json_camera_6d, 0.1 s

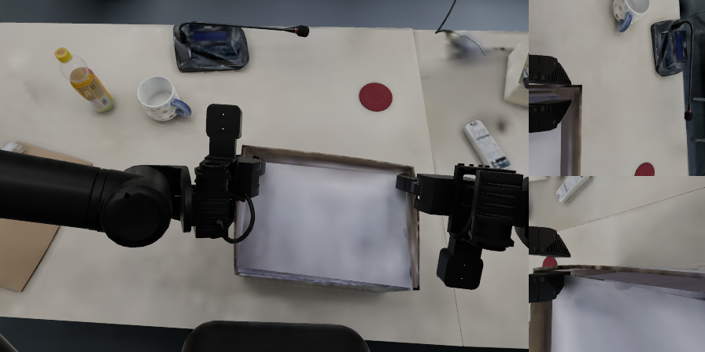R 286 10 675, 7 -13 99, -100 -8 6, 20. L -35 -27 697, 8 -18 98, 99 9 -7, 21. Camera 848, -3 -34 -94
{"right": {"position": [0.286, 0.010, 0.675], "rotation": [-0.067, 0.989, 0.133, -0.995, -0.076, 0.064], "gripper": 0.020}, "left": {"position": [-0.035, -0.027, 0.697], "rotation": [0.074, -0.979, -0.188, 0.994, 0.088, -0.068], "gripper": 0.021}}

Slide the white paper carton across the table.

{"right": {"position": [0.284, 0.014, 0.673], "rotation": [-0.065, 0.989, 0.132, -0.995, -0.073, 0.060], "gripper": 0.020}, "left": {"position": [-0.035, -0.026, 0.696], "rotation": [0.074, -0.979, -0.190, 0.994, 0.088, -0.065], "gripper": 0.020}}
